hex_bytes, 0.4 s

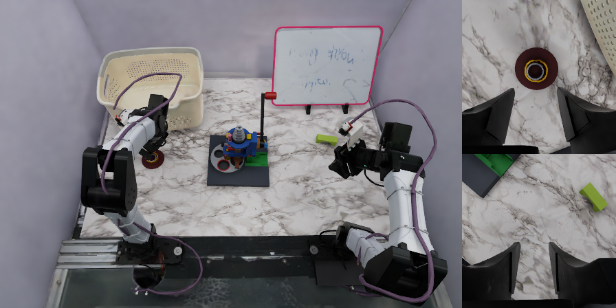R 332 764 406, -48 67 56, 76 0 65, 42. L -279 854 503, -48 84 25, 45 -1 90, 62. Camera 940, 1 87 49, 100 -1 0

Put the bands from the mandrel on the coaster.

8008008008008008008A07FD8078077FE8077EF53A
